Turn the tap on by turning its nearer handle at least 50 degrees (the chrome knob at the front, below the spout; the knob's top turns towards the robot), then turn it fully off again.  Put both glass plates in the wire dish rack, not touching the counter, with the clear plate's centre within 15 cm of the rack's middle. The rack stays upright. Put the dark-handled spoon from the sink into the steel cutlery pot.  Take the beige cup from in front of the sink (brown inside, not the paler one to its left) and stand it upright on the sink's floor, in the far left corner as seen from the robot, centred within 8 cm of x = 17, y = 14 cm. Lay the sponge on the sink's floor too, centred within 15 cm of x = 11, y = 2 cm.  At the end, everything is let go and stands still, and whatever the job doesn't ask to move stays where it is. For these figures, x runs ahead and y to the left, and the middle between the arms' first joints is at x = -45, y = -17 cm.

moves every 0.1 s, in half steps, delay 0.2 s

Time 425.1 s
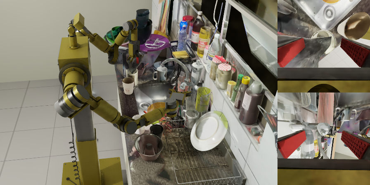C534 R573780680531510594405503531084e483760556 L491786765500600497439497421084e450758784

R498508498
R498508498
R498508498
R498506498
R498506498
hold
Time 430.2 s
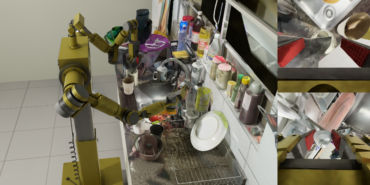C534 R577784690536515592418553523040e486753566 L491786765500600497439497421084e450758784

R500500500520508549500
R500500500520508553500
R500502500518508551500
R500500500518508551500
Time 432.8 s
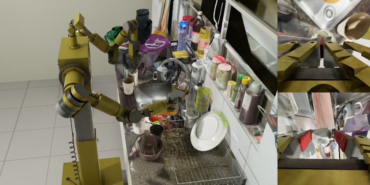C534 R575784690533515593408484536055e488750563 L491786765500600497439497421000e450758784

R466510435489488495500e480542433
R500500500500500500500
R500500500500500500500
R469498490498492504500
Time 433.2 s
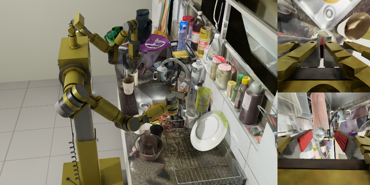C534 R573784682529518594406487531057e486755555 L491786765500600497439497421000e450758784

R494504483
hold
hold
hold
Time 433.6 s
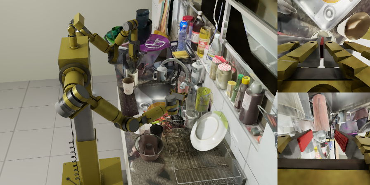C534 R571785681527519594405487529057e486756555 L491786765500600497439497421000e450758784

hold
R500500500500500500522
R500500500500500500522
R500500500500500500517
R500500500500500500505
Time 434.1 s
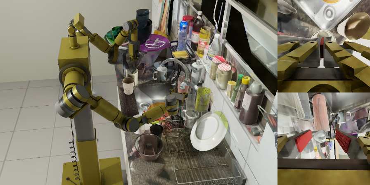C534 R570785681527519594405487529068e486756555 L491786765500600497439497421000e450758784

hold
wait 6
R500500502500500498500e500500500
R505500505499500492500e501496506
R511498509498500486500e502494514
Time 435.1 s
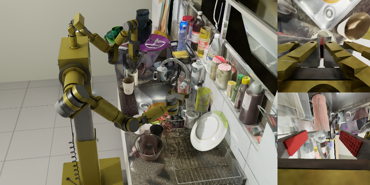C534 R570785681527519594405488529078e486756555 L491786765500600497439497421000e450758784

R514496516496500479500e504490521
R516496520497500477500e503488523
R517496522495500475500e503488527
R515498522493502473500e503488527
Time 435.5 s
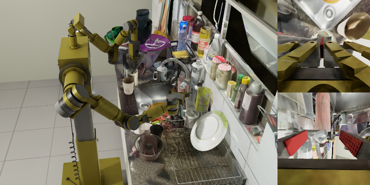C534 R573785684529518594404501529078e486755558 L491786765500600497439497421000e450758784

R513498522495502473500e503488525
R512502520495500475500e503486527
R510502517494500481500e501488524
R506500515496502485500e500492514
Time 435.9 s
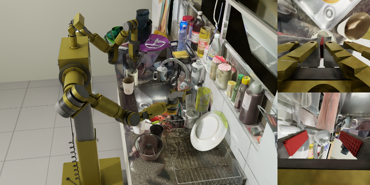C534 R576785688533516593407522529078e487752563 L491786765500600497439497421000e450758784

R503500508497502490500e501496506
Re500498504
hold
hold
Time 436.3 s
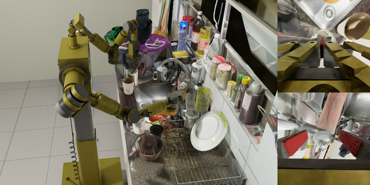C534 R577785691535515592409531529078e487751566 L491786765500600497439497421000e450758784

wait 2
R500498500500500500460
R500498500500500500460
R500500500500500500466
R500500500500500500485
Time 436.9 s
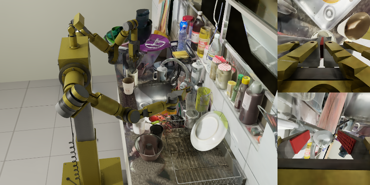C534 R577784691535515592410531529059e487751566 L491786765500600497439497421000e450758784

R500500500500500500495
R500500500500500500495
R500500500500500500494
R500500500508502519504
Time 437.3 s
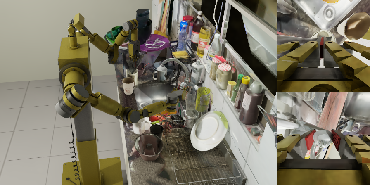C534 R577784691535515592410531529040e487750566 L491786765500600497439497421000e450758784

R500500500514506536500
R500498500515506540500
R500502500513506540500
R502500500513508540500
R500502500516506538500
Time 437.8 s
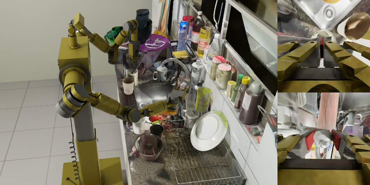C534 R577784691535515593406504534041e488749566 L491786765500600497439497421000e450758784

R500500500509504523500
R500498500503502508500
hold
hold
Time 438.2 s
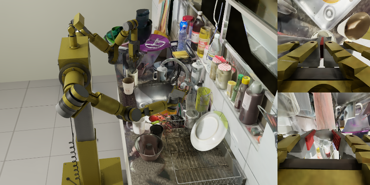C534 R577784691535516592408484537041e489748566 L491786765500600497439497421000e450758784

hold
R500500500502500502534
R500500500502500502534
R502500498500500500526
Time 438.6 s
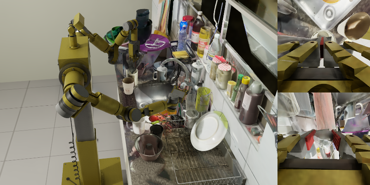C534 R577784691535515593409483537044e489748566 L491786765500600497439497421000e450758784

R500500502500500500508
hold
hold
hold
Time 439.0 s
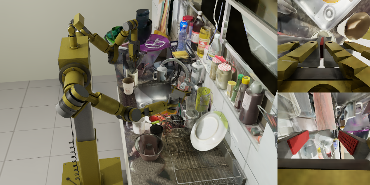C534 R577785691535515592409482537073e489748565 L491786765500600497439497421000e450758784

R497500490
R494500481
R495504477
R497504477
R496502481
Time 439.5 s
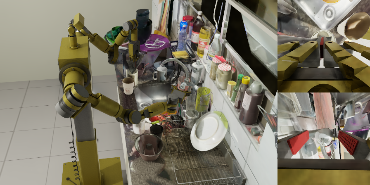C534 R577784689535515593409482537073e489750562 L491786765500600497439497421000e450758784

R496502483
R495502487
R497502490500500500484
R497502490500500500484
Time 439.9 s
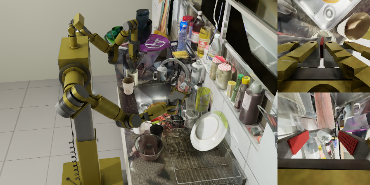C534 R576784685535515593409482537073e489752556 L491786765500600497439497421000e450758784

R497502490500500500488
R497502490
R497502492
R499500494
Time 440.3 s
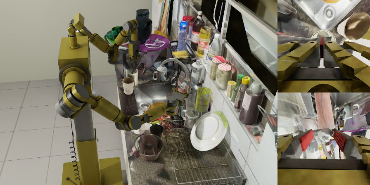C534 R575784683535515593409482537054e488752554 L491786765500600497439497421000e450758784

R499500492
R499500494
R499502494
R499502494
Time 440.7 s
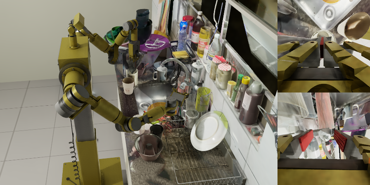C534 R575784681535515593409482537054e488753551 L491786765500600497439497421000e450758784

R499502494
R498500496
R498500496
R498500496
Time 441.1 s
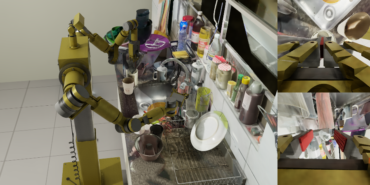C534 R574784680535515593409482537054e488753550 L491786765500600497439497421000e450758784

R498500496
R501500494
R501502494
R498502496
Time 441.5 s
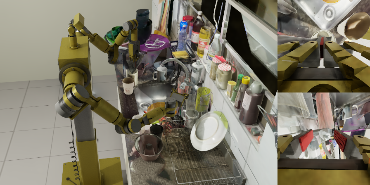C534 R574784679535515593409482537054e488753549 L491786765500600497439497421000e450758784

R498500496
hold
hold
hold
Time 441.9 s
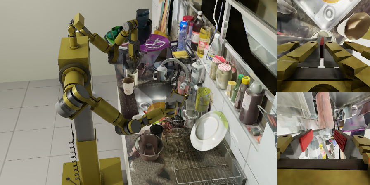C534 R574784678535515593409482537054e488754548 L491786765500600497439497421000e450758784

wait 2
R494498501498498500500e498502496
R480494502498492496500e495510493
R468490498497488492500e487518490
R467492492493488489500e483524488
R472498484492488487500e483524490
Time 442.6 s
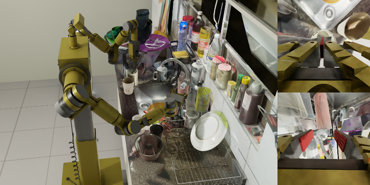C534 R570783679531515594407484533054e487755547 L491786765500600497439497421000e450758784

R482502482491492491500e485522494
R494502485495496495500e490514497
R499498494e496504500
hold
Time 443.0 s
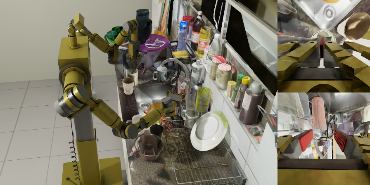C534 R565783676525519595404493527054e484760545 L491786765500600497439497421000e450758784

hold
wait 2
R491510509496498498500e502498502
R466536528485488490500e504494517
R433568550472474479500e508490537
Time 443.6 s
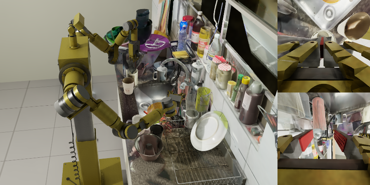C534 R565783675525520595404494527054e484760545 L491786765500600497439497421000e450758784

R410590562461464469500e510486552
R396610560452456460500e511480562
R400616546449450454500e510476570
R408618527445444451500e507470577
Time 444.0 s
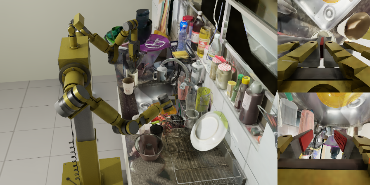C534 R550801685510539591401516504054e485758553 L491786765500600497439497421000e450758784

R431604508446444449500e503468577
R455588492448446447500e499468572
R478564483454452450500e497470562
R499542478461462457500e496474552
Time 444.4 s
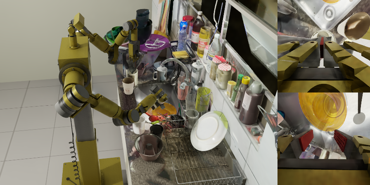C534 R532826688498572569422542453054e486752569 L491786765500600497439497421000e450758784

R508524481470470468500e495478542
R509510489482484482500e497484528
R502500498493494493500e499494510
hold
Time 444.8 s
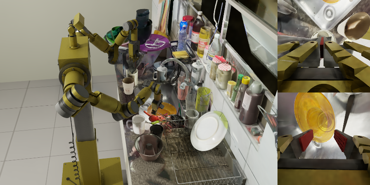C534 R532834684506588547451544425054e486747579 L491786765500600497439497421000e450758784

hold
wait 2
L507502495498500500500e500502498
L523510479492498497500e501506490
L545522459485496494500e501514478
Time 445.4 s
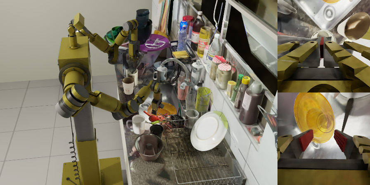C534 R532835684506589545453543423054e485746580 L491786765500600497439497421000e450758783

L565532443479496491500e502520468
L582540435477494489500e501522460
L599550431475492487500e502526450
L609560433476492485500e499528443
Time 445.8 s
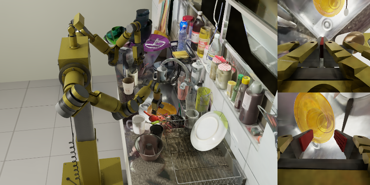C534 R532835684506589545453543423054e485746580 L503791755506599485441491420000e450761778

L612570439480492485500e497526439
L609580445484492484500e496526435
L601590452488494484500e492526431
L590602455492496485500e491524428
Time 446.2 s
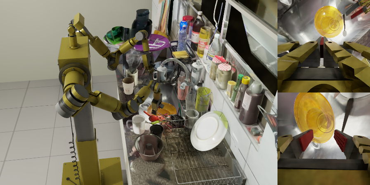C534 R532835684506589545453543423054e485746580 L528805742520593470444485419000e450766766

L574610457498498486500e488522430
L555612460503500488500e486518434
L539608460505504491500e487514438
L527598457505506491500e487510444
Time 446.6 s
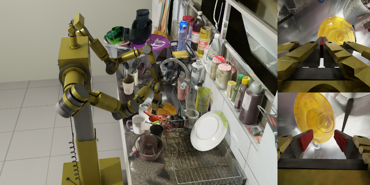C534 R532835684506589545453543423054e485746580 L547826733532589467444490418000e448771752

L513588457507506493500e486510450
L505572460507508493500e487506458
L502550470505508495500e491504471
L498530482e496502483
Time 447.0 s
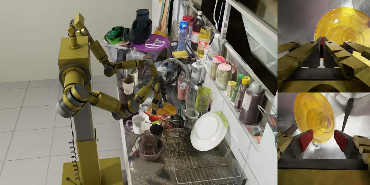C534 R532835684506589545453543423054e485746580 L553846725537588470440498420000e446773740

L499510494e499500494
hold
hold
hold
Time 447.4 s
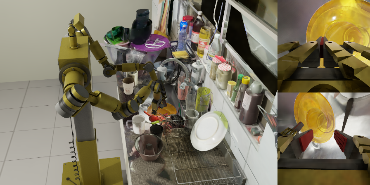C534 R532835684506589545453543423054e485746580 L553852721537588470438500422000e445773737

hold
L503504506e503498506
L511510522e510492517
L513510526e512492520
L508500513e507496509
L501500506
hold
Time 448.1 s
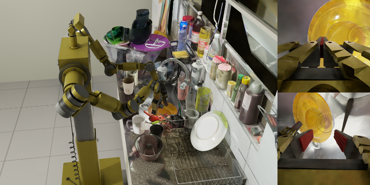C534 R532835684506589545453543423054e485746580 L555853725538588470438500422000e447772740

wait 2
L500506502e500502502
L503514506e501500506
L503516508e503498508
L499508506e500500504
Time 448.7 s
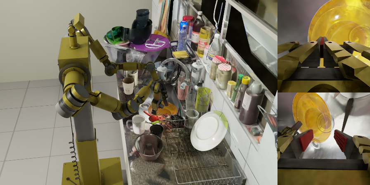C534 R532835684506589545453543423054e485746580 L556854725538587470438500422000e447772740

hold
hold
hold
hold
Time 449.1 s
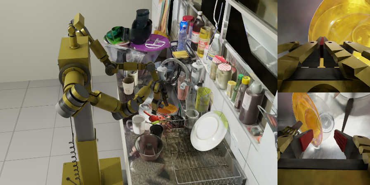C534 R532835684506589545453543423054e485747580 L556855726538587470437501422000e448771741

hold
R505514511504500497500e494508503
R513542530510496487500e480526512
R512562538510492481500e471534521
R502552531508492487500e476526517
R499524512503496494500e489512509
R498504504
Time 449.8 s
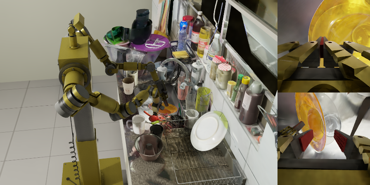C534 R535843690513585551461552424054e482750582 L556855726538587470437501422000e448771741

hold
hold
hold
hold
